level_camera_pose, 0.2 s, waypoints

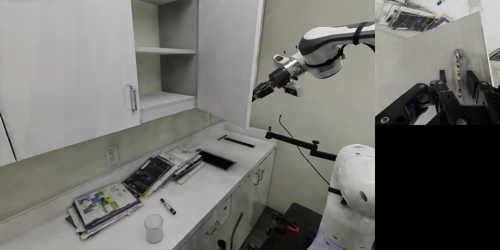R 274 159 807, -77 64 8, -12 -1 -99, 33. Camera 760, 0 33 94, 100 0 0
R569540452423564508488499401033

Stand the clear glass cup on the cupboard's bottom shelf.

R581538444424564510486500401033
